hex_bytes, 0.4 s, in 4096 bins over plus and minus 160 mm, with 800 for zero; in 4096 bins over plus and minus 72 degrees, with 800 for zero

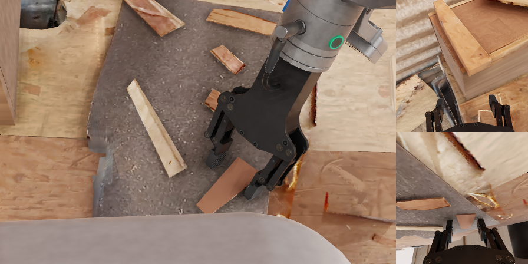R 40 824 446, -38 85 -38, 73 2 -69, 40. L -453 657 468, 29 58 76, 94 -1 -35, 72. Camera 842, 0 86 51, 100 0 0

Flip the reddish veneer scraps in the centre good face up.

7EF7F67EC8037FF7FE944800800800800800800000
